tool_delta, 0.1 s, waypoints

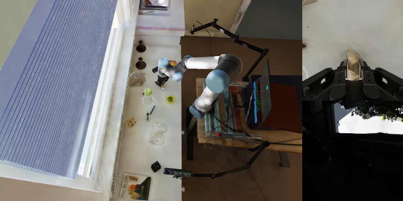R 89 1360 850, 0 100 0, 83 0 55, 21. Camera 1404, 0 89 46, 100 0 0

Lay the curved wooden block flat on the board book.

R494496481500501500479
